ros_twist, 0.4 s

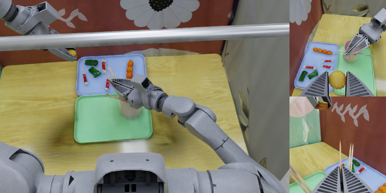R 543 74 156, 62 72 -32, 78 -62 10, 2. L 569 211 297, 9 -57 -82, -99 -16 0, 38. Camera -236 -16 1149, 58 -2 -81, -4 -100 0

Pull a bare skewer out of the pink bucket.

right_twist: {linear: {x: 0.027, y: 0.043, z: 0.091}, angular: {x: 0.05, y: -0.05, z: 0.00}}
right_gripper: {position: 0.000}
left_twist: {linear: {x: 0.000, y: 0.000, z: 0.000}, angular: {x: 0.00, y: 0.00, z: 0.00}}
left_gripper: {position: 0.026}
